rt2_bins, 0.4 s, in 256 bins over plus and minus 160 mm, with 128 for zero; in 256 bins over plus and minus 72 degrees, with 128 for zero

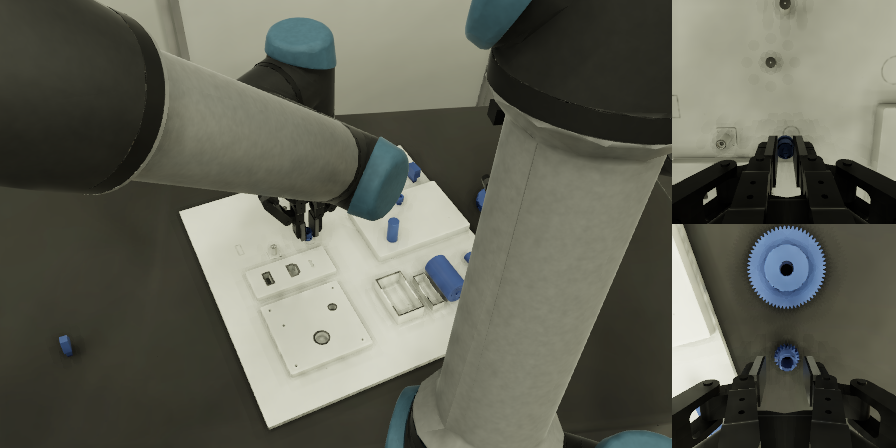R 450 -351 46, -2 1 -100, 0 -100 -1, 29. L 489 -51 45, 0 0 -100, 25 -97 0, 12. Camera -127 22 700, 68 -13 -72, -17 -98 1

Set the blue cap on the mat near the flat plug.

0 176 162 139 125 153 138 167 131 209 140 128 128 128 254
